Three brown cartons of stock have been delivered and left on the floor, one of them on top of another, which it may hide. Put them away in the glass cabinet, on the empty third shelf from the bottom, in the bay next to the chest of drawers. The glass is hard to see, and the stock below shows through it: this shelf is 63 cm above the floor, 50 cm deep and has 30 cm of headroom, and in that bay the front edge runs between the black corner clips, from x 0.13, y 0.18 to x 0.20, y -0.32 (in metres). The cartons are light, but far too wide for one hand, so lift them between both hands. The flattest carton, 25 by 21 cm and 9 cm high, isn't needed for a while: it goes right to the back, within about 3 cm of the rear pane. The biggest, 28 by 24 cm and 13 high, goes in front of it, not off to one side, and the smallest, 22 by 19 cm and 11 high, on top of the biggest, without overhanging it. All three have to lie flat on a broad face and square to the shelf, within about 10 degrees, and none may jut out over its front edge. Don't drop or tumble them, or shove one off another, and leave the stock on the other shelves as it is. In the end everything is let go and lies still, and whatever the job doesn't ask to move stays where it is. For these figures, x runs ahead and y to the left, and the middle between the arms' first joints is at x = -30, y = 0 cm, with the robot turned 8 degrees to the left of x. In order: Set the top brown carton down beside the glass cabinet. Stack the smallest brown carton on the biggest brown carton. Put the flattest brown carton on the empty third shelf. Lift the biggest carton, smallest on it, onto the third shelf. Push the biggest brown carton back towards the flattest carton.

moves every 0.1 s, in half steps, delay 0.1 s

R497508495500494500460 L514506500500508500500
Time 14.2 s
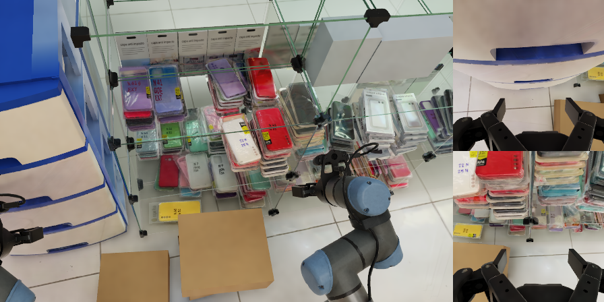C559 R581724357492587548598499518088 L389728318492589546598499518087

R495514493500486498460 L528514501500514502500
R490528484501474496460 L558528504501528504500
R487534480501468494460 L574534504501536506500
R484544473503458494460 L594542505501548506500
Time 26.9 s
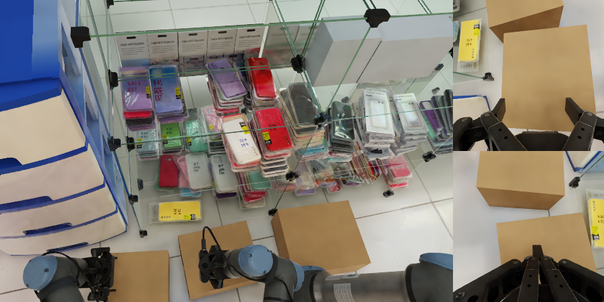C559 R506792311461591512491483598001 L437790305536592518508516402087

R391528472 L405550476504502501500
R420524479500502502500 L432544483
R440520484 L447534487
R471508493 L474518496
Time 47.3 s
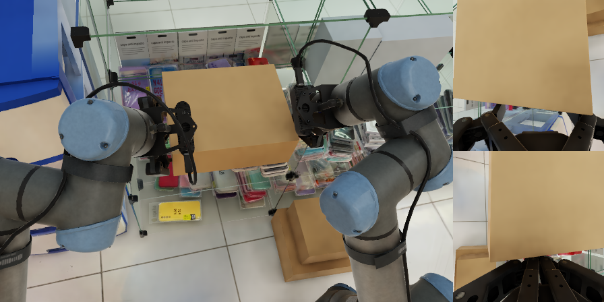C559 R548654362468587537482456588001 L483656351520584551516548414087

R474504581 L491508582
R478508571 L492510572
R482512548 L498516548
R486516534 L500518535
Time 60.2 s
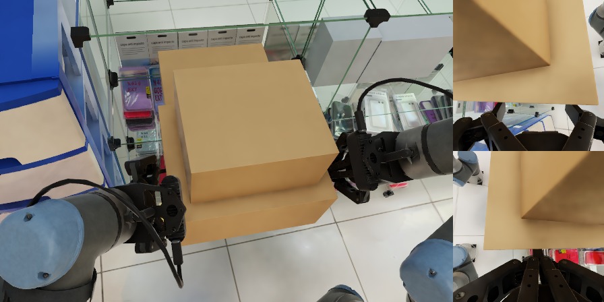C559 R558646326454586523482466592001 L487648314532580551517549414087

R481500568510500502500 L491502569
R479502578510500502500 L491502580
R481502578512500500500 L491504580
R481504578512500502500 L491502580
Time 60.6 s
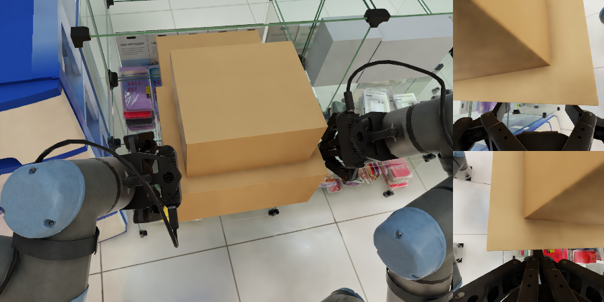C559 R556646338454584528483461590001 L485649326532580551517549414087

R479504576512500502500 L491504578
R479504576510500502500 L491502578
R479502576508500501500 L491502578500502500500
R481502578 L491502580
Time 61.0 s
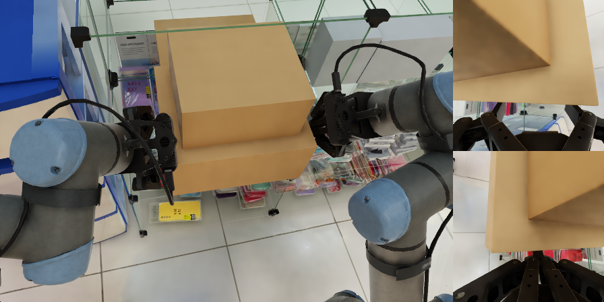C559 R553647353454582534484454587001 L482650341532580551517549414087

R481502578504500501500 L491504580
R481502568 L492508572
R482506560 L494508562
R487512540 L497514542
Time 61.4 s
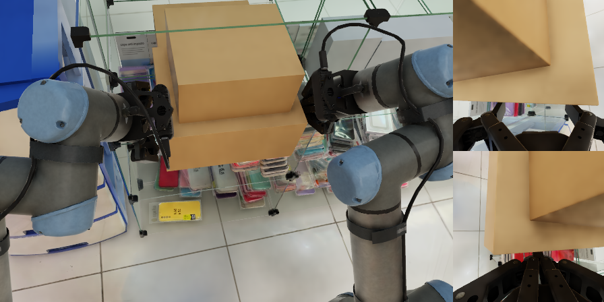C559 R551649366455582536484452587001 L480651354531580551516548414087

R487516528 L499518530
R490516511 L502518512
R493510503 L503512505
R494504497 L506506499
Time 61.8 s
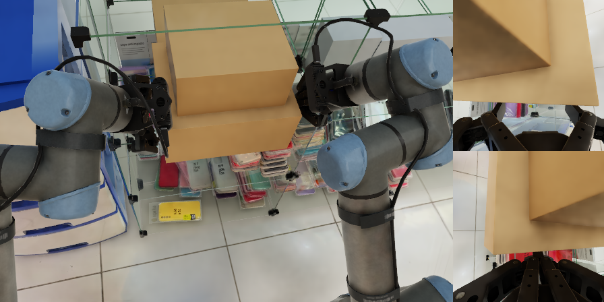C559 R550651372455581537484452586001 L479654360531580551516548414087

R494504497 L506502499
R494502497 L506500499
R494502497 L507500497
R494502497 L507500497
R494502497 L507500497
R494502497 L506500499
R494500497 L506500499
R505502493498496500500 L495500493
R516502490 L486500488500500500500
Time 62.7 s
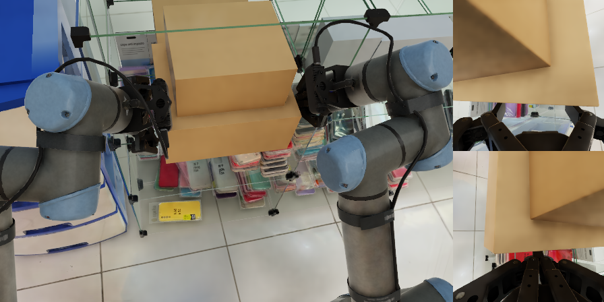C559 R550652372455581537484452586001 L479654360531580551516549414088

R523506471500496500500 L483502465502500500460
R524506455504500503500 L486504447504498501460
R522510429510500504500 L498506425512500502460
R520512418515500505500 L510504414520500503460
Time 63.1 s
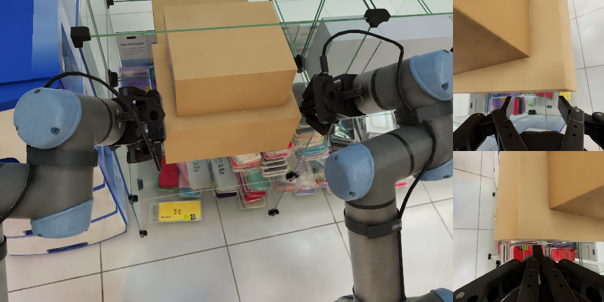C559 R553653366454581537483451586001 L476655353531579553516550415063

R513514411520502499500 L519506408525496510460
R508514412525506496500 L521506408526492516460
R478512425524510490500 L542508430525486522464
R453510440525514486500 L561508449522482526480
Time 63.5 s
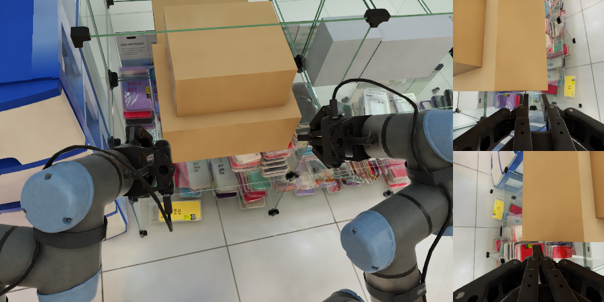C559 R555657349457575550484439578001 L480656335522571566514565425006

R434504469518512487500 L571506485515484521494
R439504488514510490500 L563506508508486515500
R457504513505506495500 L539504533503494507500
R468502523 L522502536
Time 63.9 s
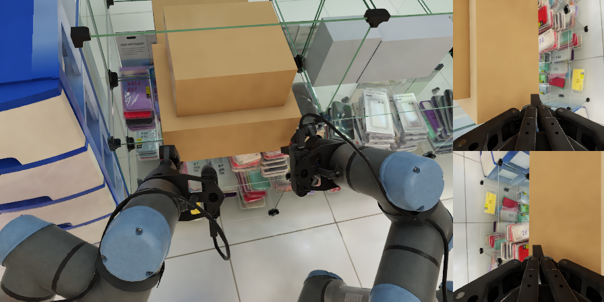C559 R545657346465573559485434573001 L491657335509568572513571431000

R487500530 L502500537
R490498527 L499498530
R495498532 L492498533
R492498539502500502500 L492500539
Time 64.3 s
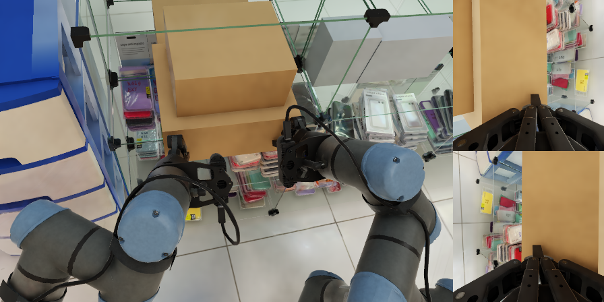C559 R542658351466573559485434573001 L493658341508568573513572431000

R490498551506500503500 L489500553
R489498557508500501500 L488500561
R488500563508500501500 L485498566
R488500563506500501500 L485500564
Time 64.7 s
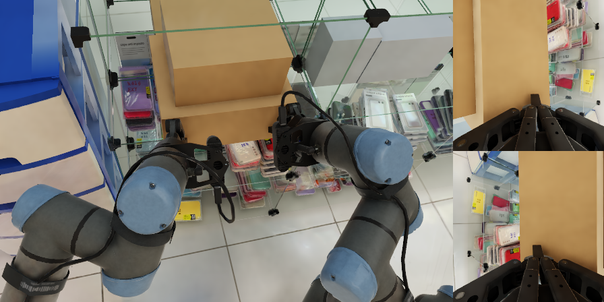C559 R540657360466571562486431571001 L491658350508568573513572431000

R488502563 L485498564
R486502562504500501500 L487500565
R489498557 L489498557
R490498549 L490500551
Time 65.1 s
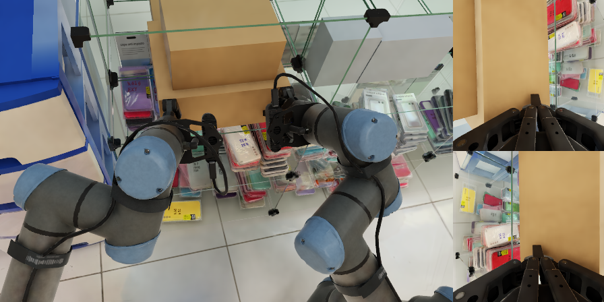C559 R538658372465569564486429569001 L488657361508568573513572431000

R492498535 L492500537
R494496523 L493500527
R498496512 L496500513
R499498504 L497500506
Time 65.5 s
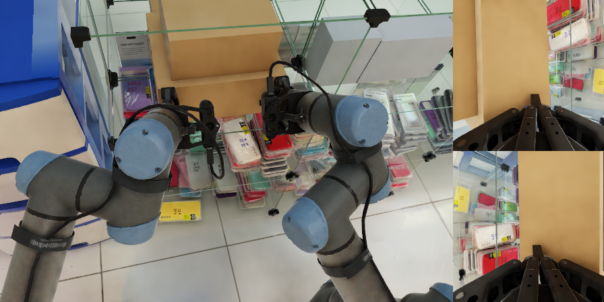C559 R537658378465568564486429569001 L487658368508568573513572431000

hold
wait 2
R508492479498500500500 L499494480498498500500
R517486460496500499500 L499488459
R529478432494500499540 L500480427494500499540
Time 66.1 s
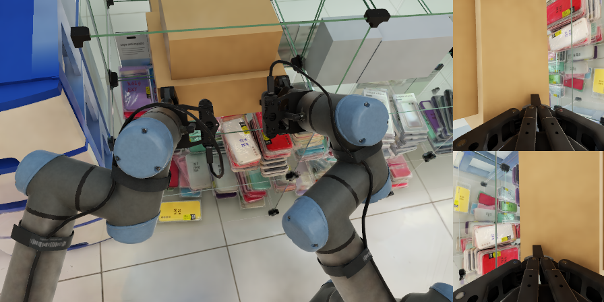C559 R537657376465569564486429569001 L487657366508569572513571431000

R534476418492500499540 L500474411492500499540
R538472407492500499540 L502474403490500498540
R537472409492500499540 L502472403492500499540
R534476418492500499540 L500476413492500499540
